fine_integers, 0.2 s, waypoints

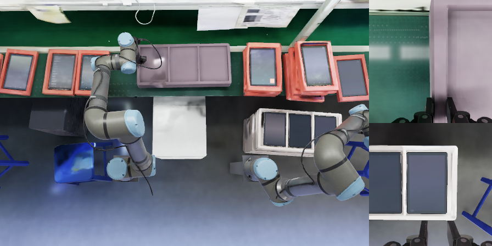R 211 -982 114, 9 0 -100, -6 -100 0, 26. L 633 322 117, 0 -3 -100, 2 -100 3, 19. Camera 10 14 1652, 16 1 -99, 0 -100 -2
21147,-98200,11424,-31360,1000,-1359,2617,63336,32177,11670,31081,294,-25,1861

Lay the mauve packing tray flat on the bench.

21146,-98193,11411,-31361,1013,-1362,2652,62782,28917,11108,31067,90,-103,26
